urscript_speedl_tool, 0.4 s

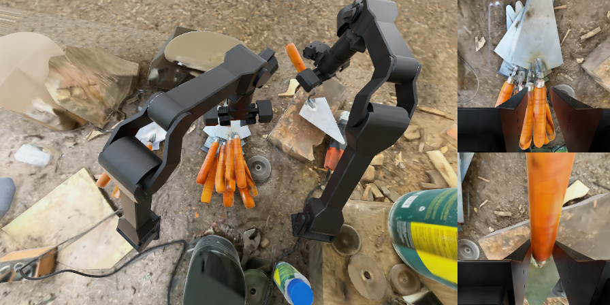R 298 532 390, -14 99 -1, 81 11 58, 22. L 41 524 237, 0 100 -2, 100 0 8, 30. Camera 695, 4 96 27, 100 -4 0

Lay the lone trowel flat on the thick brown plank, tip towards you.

speedl(in_tool([-0.012, 0.032, 0.000, -0.04, 0.05, 0.41]), a=5) # right
rq_move(255) # right
speedl(in_tool([-0.003, 0.013, 0.032, 0.00, 0.00, 0.00]), a=5) # left
rq_move(167) # left
